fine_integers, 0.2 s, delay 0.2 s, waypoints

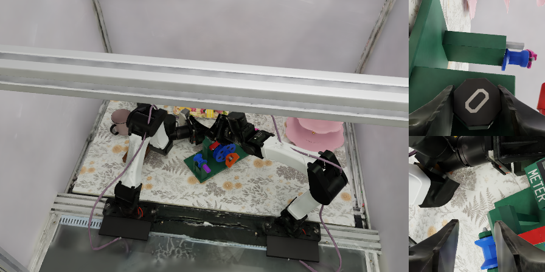R 251 25 218, 64 63 -44, 34 -75 -57, 31. L 364 42 75, 44 -89 -11, 8 -9 99, 34. Camera -585 -59 1262, 62 8 -78, 13 -99 0
25103,2515,21797,-21902,-880,-10180,3122,36400,4236,7509,16409,4129,3231,3414

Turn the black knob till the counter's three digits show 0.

25109,2534,21761,-21965,-903,-10222,3164,36327,4464,7638,16146,3932,3365,2334
